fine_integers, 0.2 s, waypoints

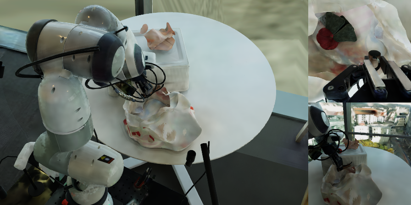R 470 71 151, 17 -20 -96, 37 92 -13, 25. Camera -307 -410 1200, 55 31 -77, 50 -87 1
46995,7116,15069,5277,28769,-2473,2504

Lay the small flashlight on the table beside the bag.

43383,10408,20009,5025,28947,-2590,27
